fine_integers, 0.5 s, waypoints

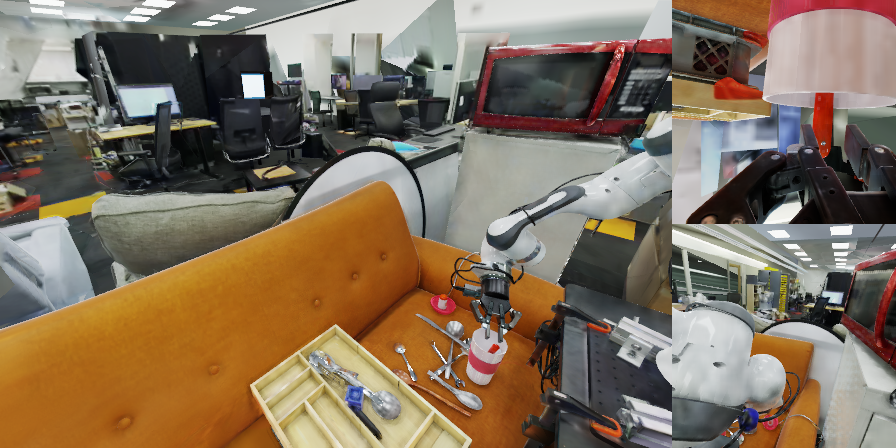R 310 -79 249, -24 88 -41, -96 -27 -3, 27. Camera 335 585 903, 54 -68 -49, -79 -61 -3
31010,-7875,24878,-17564,13027,11167,2723

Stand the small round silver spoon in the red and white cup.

34162,-13506,30465,-18243,13031,10697,2678
